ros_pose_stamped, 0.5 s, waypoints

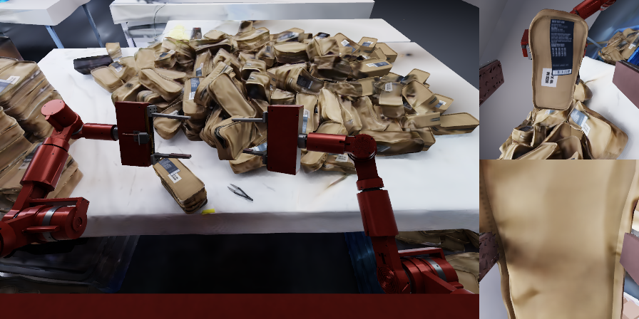R 568 5 228, 40 88 -27, -51 -3 -86, 76. L 535 139 249, -12 -99 2, -53 4 -85, 93. Base. Head 0 49. Camera 110 2 653, 66 0 -75, 0 -100 0
right_pose: {position: {x: 0.5679, y: 0.0048, z: 0.2275}, orientation: {x: -0.717, y: 0.344, z: 0.012, w: 0.606}}
right_gripper: {position: 0.0755}
left_pose: {position: {x: 0.5350, y: 0.1394, z: 0.2488}, orientation: {x: 0.152, y: -0.682, z: 0.674, w: 0.238}}
left_gripper: {position: 0.0931}
base: {forward: 0.0000, left: 0.0000, turn_left: 0.000}
head: {pan: 0.000, tilt: 0.849}

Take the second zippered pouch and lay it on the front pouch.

right_pose: {position: {x: 0.5699, y: 0.0128, z: 0.2315}, orientation: {x: -0.694, y: 0.342, z: 0.038, w: 0.632}}
right_gripper: {position: 0.0358}
left_pose: {position: {x: 0.5370, y: 0.1374, z: 0.2508}, orientation: {x: 0.141, y: -0.660, z: 0.695, w: 0.247}}
left_gripper: {position: 0.0940}
head: {pan: 0.000, tilt: 0.847}
